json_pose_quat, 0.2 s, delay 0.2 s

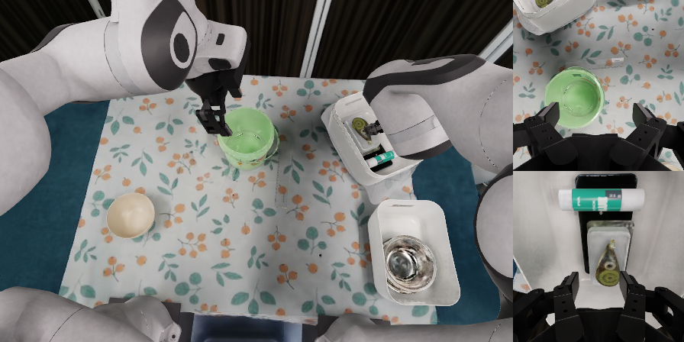R 532 -297 109, 36 17 -92, -47 88 -2, 48. L 425 70 283, -4 -33 -94, -99 12 0, 85. Camera 80 7 838, 37 1 -93, 8 -100 2
{"right": {"position": [0.532, -0.297, 0.109], "rotation": [0.199, -0.237, 0.950, 0.041], "gripper": 0.048}, "left": {"position": [0.425, 0.070, 0.283], "rotation": [0.129, 0.655, -0.736, 0.112], "gripper": 0.085}}

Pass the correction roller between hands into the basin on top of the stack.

{"right": {"position": [0.502, -0.299, 0.210], "rotation": [0.193, -0.232, 0.952, 0.050], "gripper": 0.085}, "left": {"rotation": [0.129, 0.656, -0.735, 0.113]}}
